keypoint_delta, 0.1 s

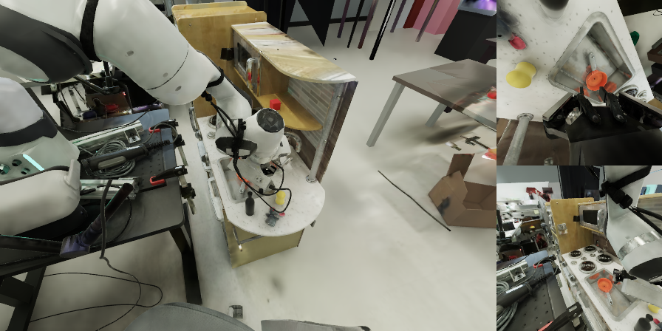R 26 608 578, -8 92 39, -85 -27 46, 43. Camera 662, 0 71 70, 100 0 0

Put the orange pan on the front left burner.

R475500515508506472493515467
